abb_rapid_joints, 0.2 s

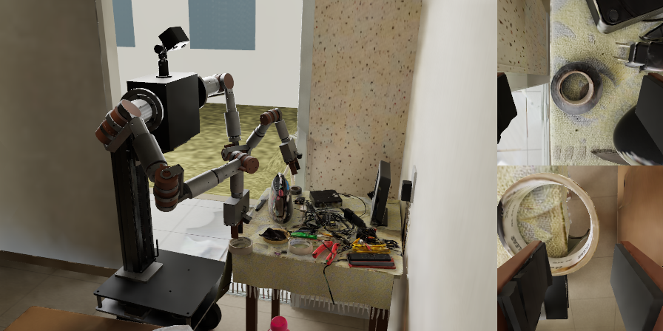R joints -42 48 40 -102 63 102 59, 405 -328 85, -1 -1 -100, -1 -100 1, 35. L joints -104 -100 113 -122 14 118 -33, 469 297 118, 37 -4 -93, 8 -99 7, 72. Camera 933 -1683 876, -32 88 -34, 94 34 0
T_ROB_R: MoveAbsJ [-42.5,47.7,40.0,-102.4,62.7,102.2,58.6], vmax, fine, tool0;
T_ROB_R: g_MoveTo 35.1;
T_ROB_L: MoveAbsJ [-104.3,-99.6,112.8,-121.8,14.0,117.9,-32.9], vmax, fine, tool0;
T_ROB_L: g_MoveTo 72.0;

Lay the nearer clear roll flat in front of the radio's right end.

T_ROB_R: g_MoveTo 35.3;
T_ROB_L: MoveAbsJ [-100.7,-102.7,112.0,-122.1,19.2,117.2,-36.3], vmax, fine, tool0;
